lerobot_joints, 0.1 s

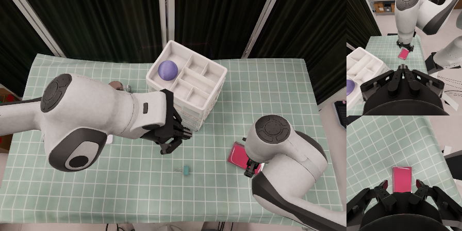R joints -111 34 88 -159 -77 135 117, 341 -340 73, 1 -19 -98, -89 44 -10, 85. L joints 79 49 -109 -153 27 157 -5, 356 -94 297, 3 -67 -74, -100 0 -4, 1. Camera 175 -64 878, 37 0 -93, 1 -100 0
{"right_j1.pos": -110.5, "right_j2.pos": 33.7, "right_j3.pos": 88.1, "right_j4.pos": -159.4, "right_j5.pos": -76.7, "right_j6.pos": 134.9, "right_j7.pos": 116.8, "right_grip.pos": 100, "left_j1.pos": 78.7, "left_j2.pos": 48.9, "left_j3.pos": -109.3, "left_j4.pos": -153.0, "left_j5.pos": 26.5, "left_j6.pos": 156.8, "left_j7.pos": -4.8, "left_grip.pos": 2}

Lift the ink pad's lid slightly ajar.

{"right_j1.pos": -102.1, "right_j2.pos": 30.9, "right_j3.pos": 79.8, "right_j4.pos": -159.8, "right_j5.pos": -87.7, "right_j6.pos": 138.8, "right_j7.pos": 128.7, "right_grip.pos": 100, "left_j1.pos": 58.9, "left_j2.pos": 46.7, "left_j3.pos": -85.6, "left_j4.pos": -155.0, "left_j5.pos": 27.6, "left_j6.pos": 179.1, "left_j7.pos": -0.5, "left_grip.pos": 0}
